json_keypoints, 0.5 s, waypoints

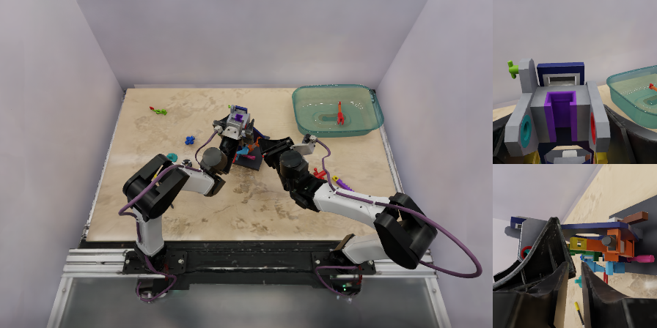R 341 -46 205, 96 22 -18, -7 -43 -90, 16. L 424 27 221, 89 -32 31, -33 -94 -3, 71. Camera -155 12 954, 48 0 -87, 0 -100 0
{"right": {"points": [225.8, -72.3, 226.2, 342.2, -38.1, 221.1, 339.7, -53.8, 188.4]}, "left": {"points": [316.4, 65.9, 183.2, 408.7, -15.6, 219.4, 438.7, 70.1, 221.8]}}

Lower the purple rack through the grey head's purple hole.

{"right": {"points": [225.8, -72.1, 226.2, 342.1, -37.7, 221.2, 339.6, -53.6, 188.3]}, "left": {"points": [299.5, 71.7, 186.0, 390.4, -8.2, 228.0, 420.1, 76.6, 229.1]}}
